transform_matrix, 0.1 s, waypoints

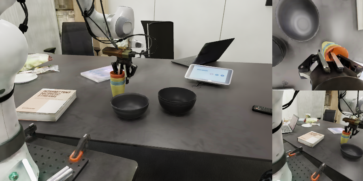R 641 -35 101, -1 4 -100, 12 99 3, 35. Camera -239 -417 459, 86 31 -40, 34 -94 0
matrix: -0.992 0.122 -0.012 0.641 0.122 0.992 0.036 -0.035 0.016 0.035 -0.999 0.101; gripper: 0.035

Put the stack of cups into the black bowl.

matrix: -0.993 0.118 0.002 0.641 0.118 0.992 0.040 -0.035 0.003 0.040 -0.999 0.100; gripper: 0.000
